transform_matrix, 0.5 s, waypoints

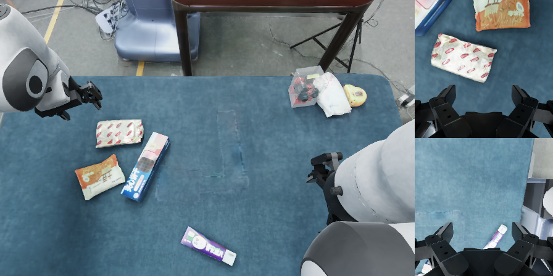R 329 -248 324, 1 -2 -100, -100 -3 -1, 85. L 641 292 155, 0 0 -100, -34 94 0, 81. Camera 282 -47 770, 39 -2 -92, -5 -100 0
right matrix: 0.031 -0.999 0.007 0.329 -0.999 -0.031 -0.018 -0.248 0.019 -0.006 -1.000 0.324; gripper: 0.085
left matrix: -0.939 -0.343 0.003 0.641 -0.343 0.939 -0.004 0.292 -0.001 -0.005 -1.000 0.155; gripper: 0.081

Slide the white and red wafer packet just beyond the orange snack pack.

left matrix: -0.939 -0.344 -0.002 0.636 -0.344 0.939 0.001 0.230 0.001 0.001 -1.000 0.089; gripper: 0.036
